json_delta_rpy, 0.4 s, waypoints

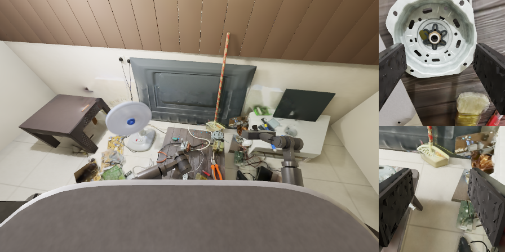R 599 -419 260, 71 2 -70, 2 -100 -1, 43. L 350 45 71, 0 -1 -100, 93 -36 0, 57. Base. Camera 60 -4 998, 62 0 -78, 0 -100 0

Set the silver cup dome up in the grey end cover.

{"right": {"position": {"x": -0.2, "y": 0.2, "z": -0.3}, "grip": 0.44}, "left": {"position": {"x": -2.8, "y": 131.0, "z": -16.6}, "rotation": {"roll": 0.1, "pitch": 0.7, "yaw": 26.3}}, "base": {"forward": 0.0, "left": 0.0, "turn_left": -0.1}}
